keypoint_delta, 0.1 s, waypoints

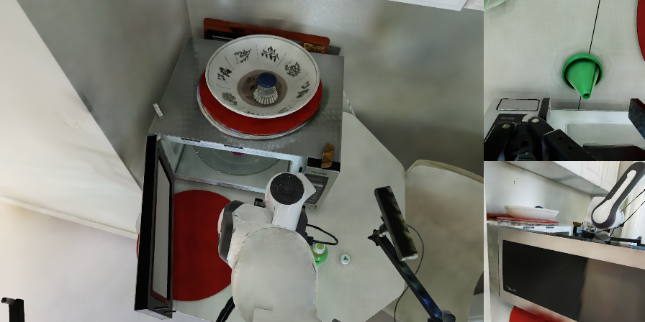R 105 909 356, 5 97 23, -99 1 17, 76. Camera 1039, 0 86 51, 100 0 0

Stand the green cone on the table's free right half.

R498530519494499507502498500
